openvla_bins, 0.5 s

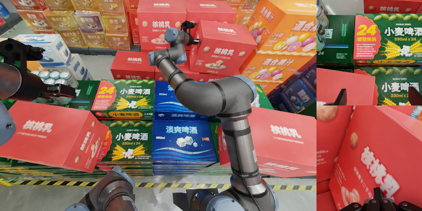R 274 -456 899, 67 -22 71, 74 29 -61, 0. L -338 -34 436, -2 11 99, 100 -2 2, 87. Camera 1671, 2 -56 -83

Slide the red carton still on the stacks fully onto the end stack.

132 128 128 128 128 128 0 128 128 128 128 128 128 255
